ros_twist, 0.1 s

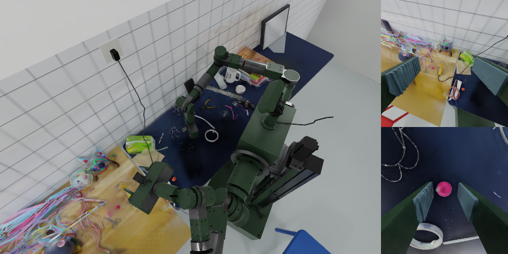R 387 7 18, 1 -1 -100, 76 -65 1, 39. L 338 482 445, 77 1 -64, 4 -100 3, 86. Camera 51 574 1162, 27 -45 -85, -86 -51 0

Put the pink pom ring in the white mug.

right_twist: {linear: {x: 0.000, y: 0.000, z: 0.000}, angular: {x: 0.00, y: 0.00, z: 0.00}}
right_gripper: {position: 0.000}
left_twist: {linear: {x: 0.000, y: 0.000, z: 0.000}, angular: {x: 0.00, y: 0.00, z: 0.00}}
left_gripper: {position: 0.086}
